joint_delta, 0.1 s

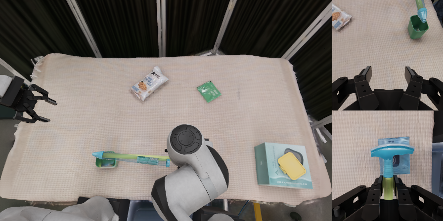R joints 30 -24 10 -170 4 145 78, 246 -59 131, 1 -5 -100, -100 -7 0, 18. L joints -2 1 45 -133 -24 107 104, 349 459 195, -2 -55 -84, -100 4 0, 60. Camera 146 -15 848, 37 5 -93, 13 -99 0

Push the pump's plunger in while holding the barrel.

R499497493467503531488482 L499502500500500501502501
